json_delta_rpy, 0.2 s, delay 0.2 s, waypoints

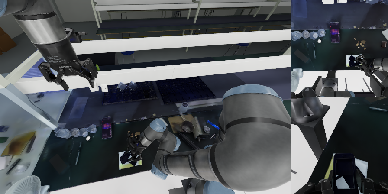R 246 77 40, -21 62 -75, 95 32 1, 46. L 377 190 518, -1 0 -100, -1 -100 0, 88. Camera 54 0 786, 67 -11 -74, -16 -99 0

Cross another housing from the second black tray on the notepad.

{"right": {"position": {"x": 0.8, "y": -0.4, "z": -25.3}, "rotation": {"roll": -0.2, "pitch": 0.3, "yaw": 30.2}, "grip": 0.23}, "left": {"position": {"x": -0.3, "y": -0.4, "z": -0.1}, "rotation": {"roll": -0.7, "pitch": -0.6, "yaw": 0.2}}}
